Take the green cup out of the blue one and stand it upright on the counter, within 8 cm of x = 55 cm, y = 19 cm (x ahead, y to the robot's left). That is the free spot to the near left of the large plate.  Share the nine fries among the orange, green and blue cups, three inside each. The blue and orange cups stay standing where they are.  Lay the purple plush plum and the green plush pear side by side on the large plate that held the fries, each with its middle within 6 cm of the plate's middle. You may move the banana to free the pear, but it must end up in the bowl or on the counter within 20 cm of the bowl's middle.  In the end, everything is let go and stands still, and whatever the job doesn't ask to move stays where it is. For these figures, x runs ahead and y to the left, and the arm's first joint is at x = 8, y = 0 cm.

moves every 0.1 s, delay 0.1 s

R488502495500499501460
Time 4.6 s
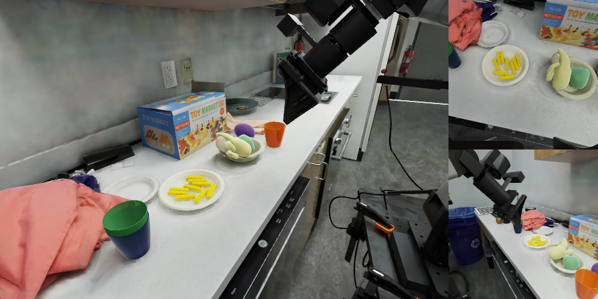C527 R534542361436571528539499592073

R476504490501498502460
R464506486501498503464
R455510484500498503486
R452515488500500502506
R464514495
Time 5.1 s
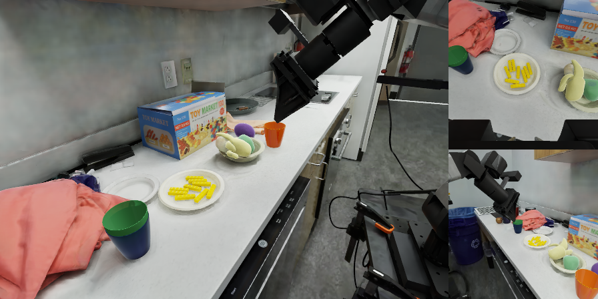C527 R525542356431567525534500594025

R464513494501502501500
R461510492501502502500
R454511488502501503500
R462513491
R463515492501501501500
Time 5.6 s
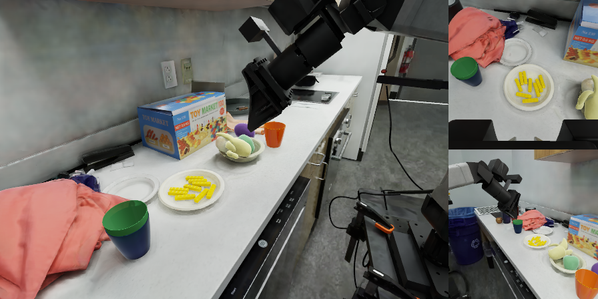C527 R511544351427564524532500595023

R461514492501501501500
R454514489501500502500
R463515490
R463517489501501501500
R462517489501501501500
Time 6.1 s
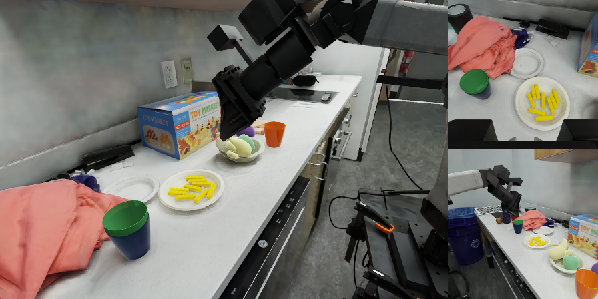C527 R497546346424561523530501595023

R455516487501500502500
R463517489
R463519489501500500500
R462519488501500500500
R455519486501500501500
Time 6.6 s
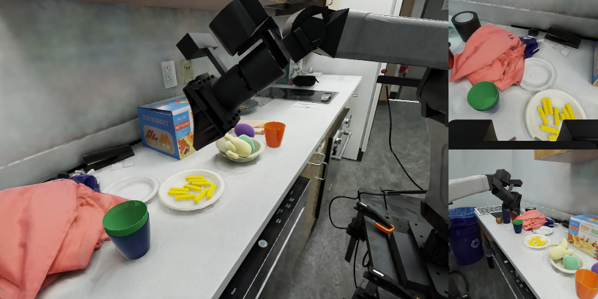C527 R484547341421557522527501596023

R464520488
R465525487501500499500
R466527488
R463527487501500499500
R471527489
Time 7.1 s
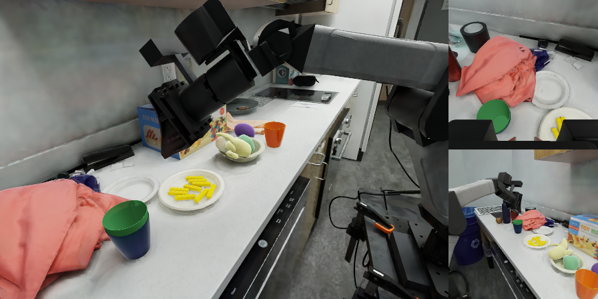C527 R470548336417553521525501597023

R479532491501500495500
R482532494501501494500
R484532495501501493500
R487536494501501492500
R493540494501501490500
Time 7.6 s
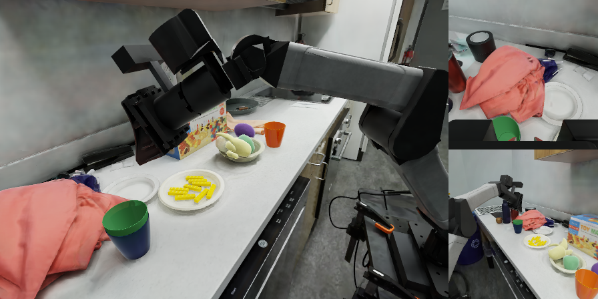C527 R460549334415548520524502597023

R498540495501501488500
R500540496501501488500
R502540498501501488500
R504542498501501487500
R503545498501501487500
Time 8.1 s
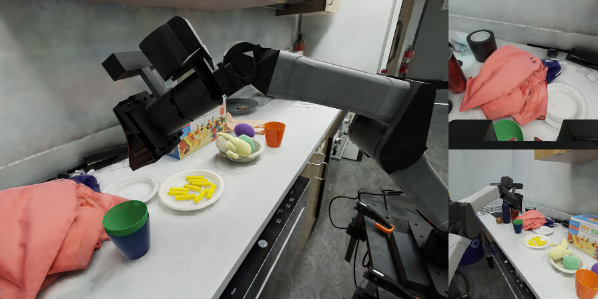C527 R458551333415549520523501597023

R502545498501501487500
R502543498501501488500
R503540498501501488500
R503537498501501489500
R503536498501501489500
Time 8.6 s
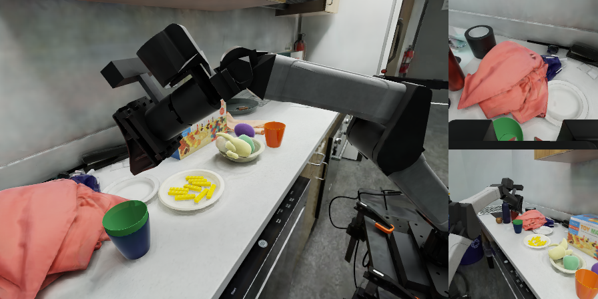C527 R457554333416551520523501597023

R503535498501501489500
R503532498501501490500
R504522498500501493500
R504508499
R501497500
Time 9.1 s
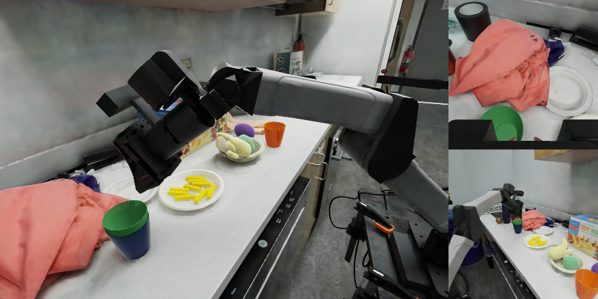C527 R458563332422559521524498597023

R500496501
R500496501
R500496501
R500496501
R500495501
R500494501
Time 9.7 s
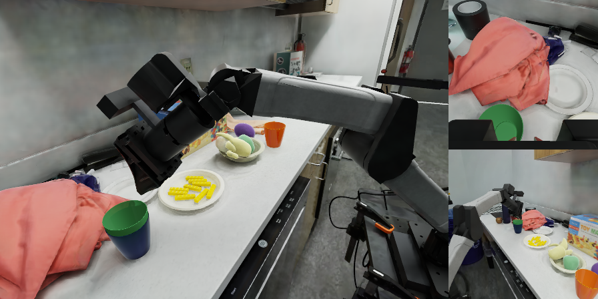C527 R458564332422560521524498597023

R500494501
R500494501
R500494501
R499492500
R499488500500500504500
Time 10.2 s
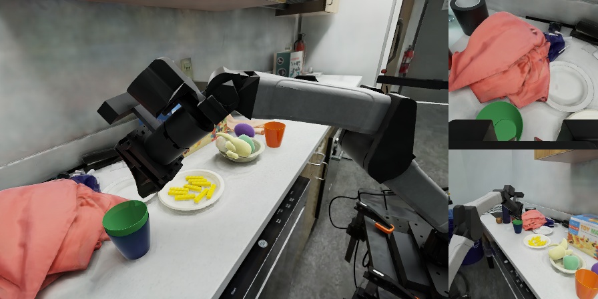C527 R459566332424561521524497597023

R498486500500500504500
R498487500500500504500
R498490500
R498493500
R499495500
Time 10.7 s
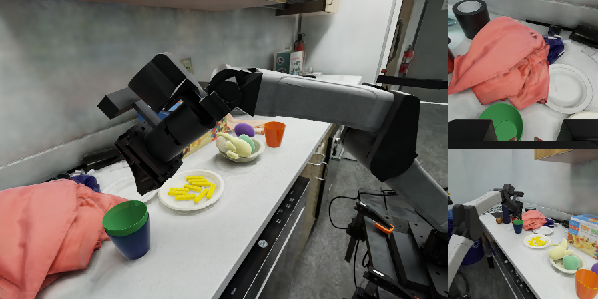C527 R459564332422559521524498597023

R499497500
R500497500
hold
hold
hold
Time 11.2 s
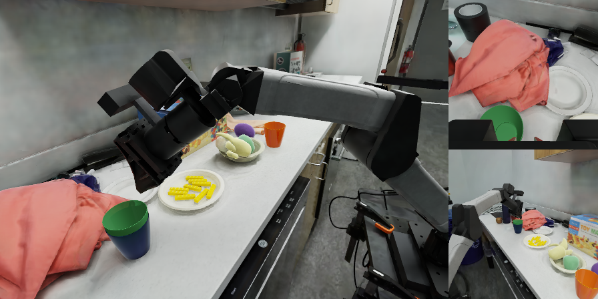C527 R458563332422558521524498597023

hold
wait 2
R491506503496500503500
R484509505492500506500
R484511503492499506500
R485517502491499504500
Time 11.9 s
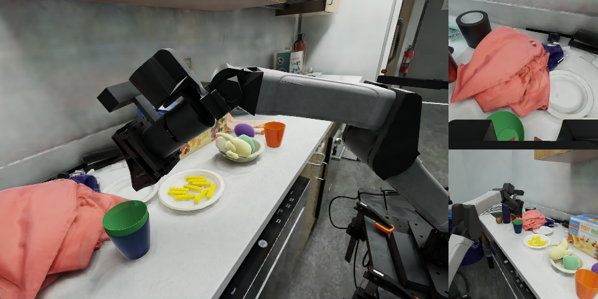C527 R456562332419555521526501597023

R485518499491498504500
R488515495492497503500
R491518494493496501500
R494518495494497500500
R496520496495497499500
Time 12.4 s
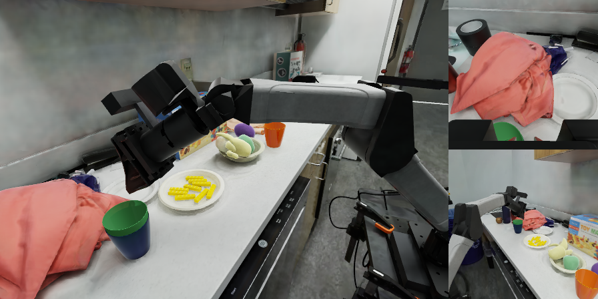C527 R452565334416552517526510596023

R498519497496497498500
R499517497497497497500
R500515497497498497500
R500517497497498497500
R500517497498498497500
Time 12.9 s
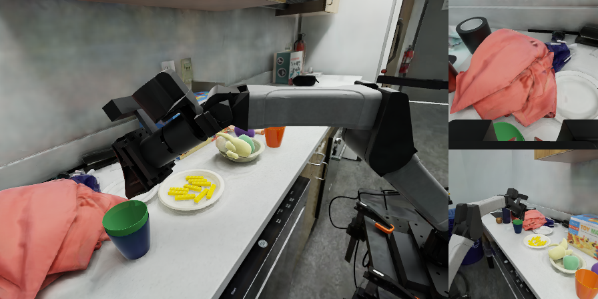C527 R451568334416552516526511596023

R501517497498498497500
R501518498498498496500
R502516498498498496500
R502514497498498497500
R502514497498498497500
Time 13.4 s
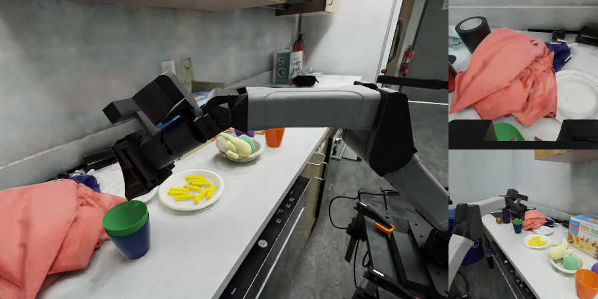C527 R451569333416552516526512596023

R502514498498498497500
R501509499499498498500
R500504500
R500503500
R500503499
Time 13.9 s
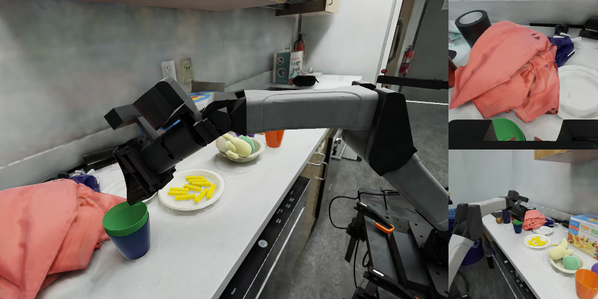C527 R451572333417554514524513596023

hold
hold
hold
hold
R500500500500500499477
R500500500500500499477
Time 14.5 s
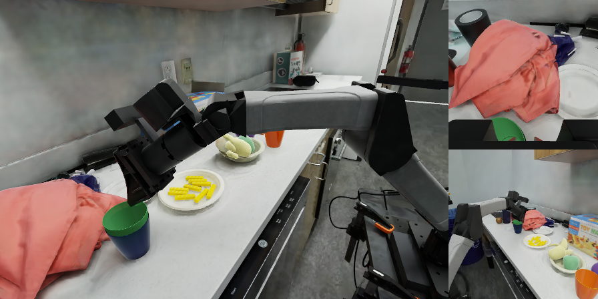C527 R451572333417554513524513596017

R500500500500500500489
hold
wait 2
R500494500
R500487500500500502500
R500483500
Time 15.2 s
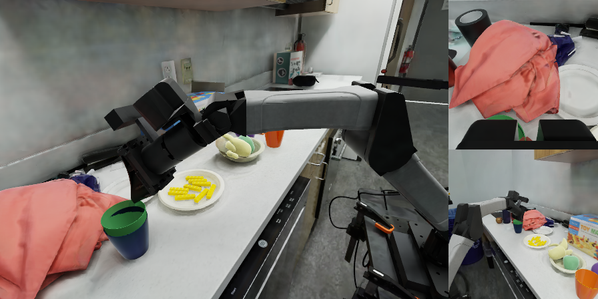C527 R451571333417554513524513596001

R500486500500500502500
R501490500
R502497500
R502500500
R502501500
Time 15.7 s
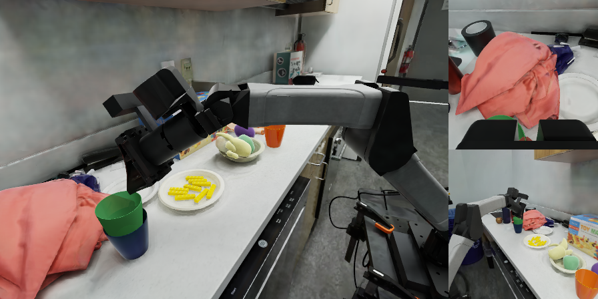C527 R451567333415551513523514596001

R502501500
R502500500
R502500500
hold
R501503500
R501503500
R500502500
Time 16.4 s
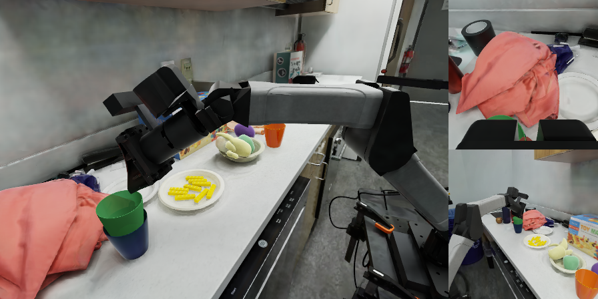C527 R451566333415552513524514596001

R500502500
R500502500
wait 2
R501486500500500503500
R503470500500500507500
R506447500500500512500
R509424500500500517500
R508429500500500516500
R523432503500500513500
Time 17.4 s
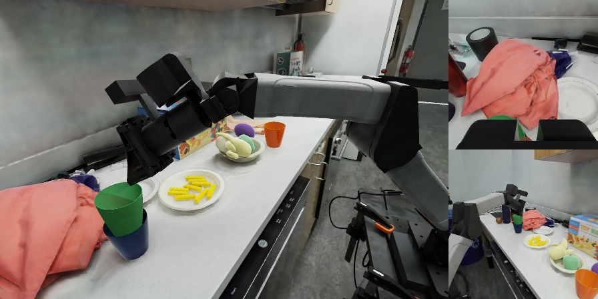C527 R453559333413548513523515596001

R537441506500500509500
R546461509500500503500
R547474511500501500500
R545488511500500496500
R532499507500500495500
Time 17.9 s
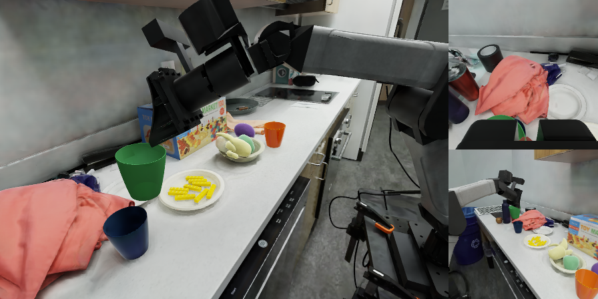C527 R467541335411543514523517596001

R532512505500499492500
R537521505501499491500
R545526506501499489500
R535514506501499493500
R524515505501499497500
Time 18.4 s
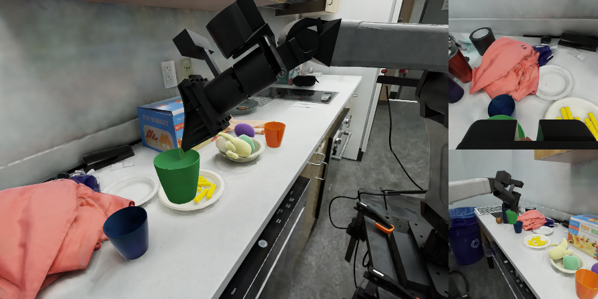C527 R481547337416552514525515596001

R516524503502499499500
R513535502
R504537502
R497530503502499505500
R493512503502499507500
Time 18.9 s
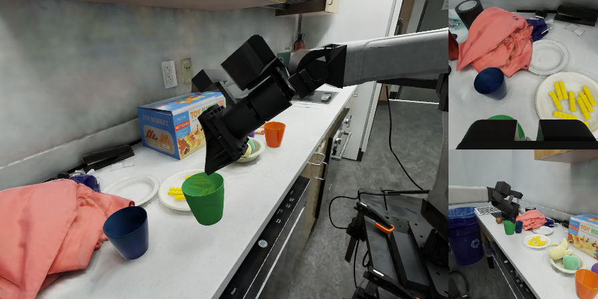C527 R489563338422561513526513596001

R492501503502499509500
R491497503502499510500
R493503503502499509500
R496508503502499507500
R496503503502499506500
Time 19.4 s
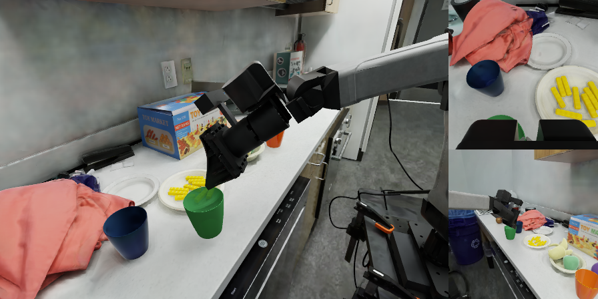C527 R488571338421559513526513596001

R496499502502499506500
R495497502502499507500
R496501502502499506500
R498501502502499505500
R498500502502499505500
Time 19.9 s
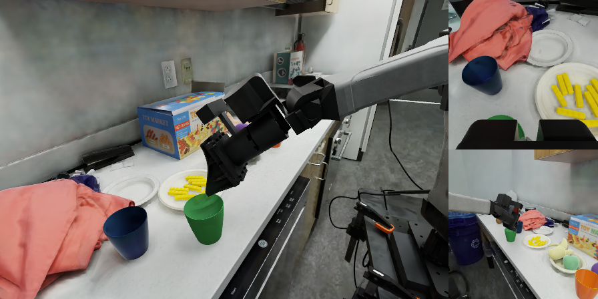C527 R488574338420558513526514596001

R497500502502499505500
R498502502502499505500
R498501502502499504500
R498500502501499504500
R500499502501499503500
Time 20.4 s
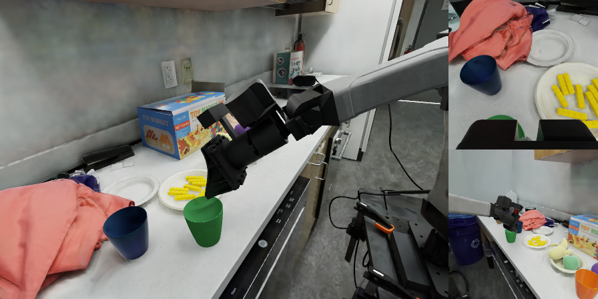C527 R488576338419557513525514596001

R500499502501500503500
R500499502502500503500
R500499502502500503500
hold
hold
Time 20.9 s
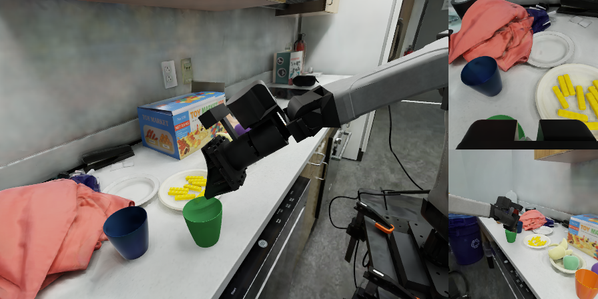C527 R487576338418555513525514596001

hold
hold
hold
R500499501500500500523
R500499500500500500523
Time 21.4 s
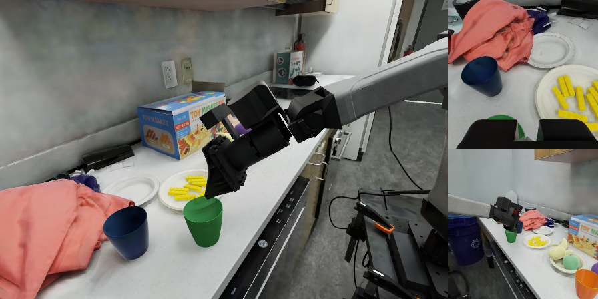C527 R487576338417555513524513596002

R500499500500500500519
hold
hold
hold
hold
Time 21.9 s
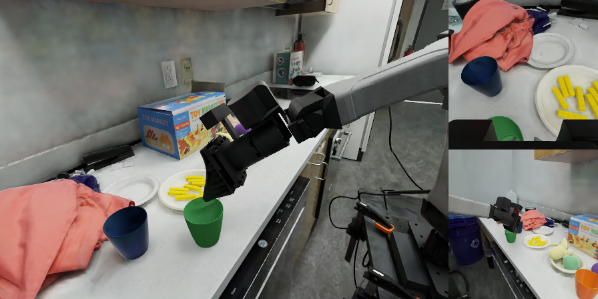C527 R487576338417555513524513596023

hold
R500486500
R500473500
R498452503500500500507
R496434507501499500507
R487453526504497495505
R480488544506495487500
R477539551506493478500
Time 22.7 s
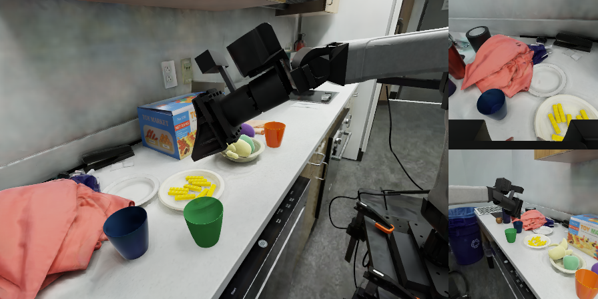C527 R483549344412545515523512597030

R478581547505491470500
R489599527501491468500
R495589512499491474500
R499568499498492482500
R498551495498493489500
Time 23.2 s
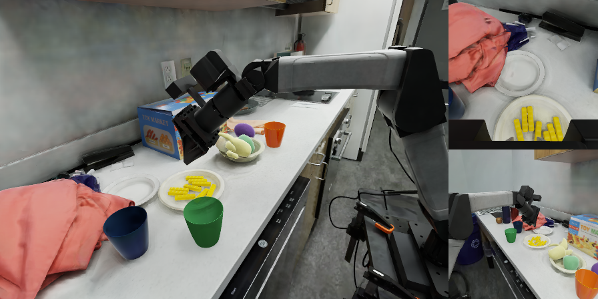C527 R475568362425564516521500598030

R498542495498495492500
R498544494497497492500
R497539495497497493500
R495533496498498495500
R494529496498498496500
